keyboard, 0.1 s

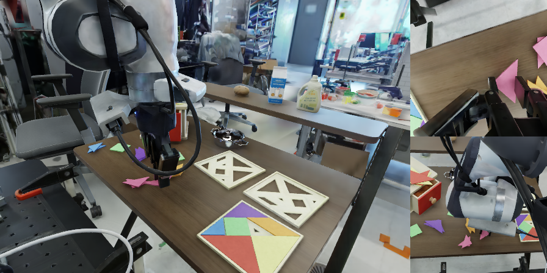R -79 277 404, 3 100 0, -49 1 87, 28. Camera 318, 2 41 91, 100 -4 0

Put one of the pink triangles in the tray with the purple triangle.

> d21 s12 e7 x28
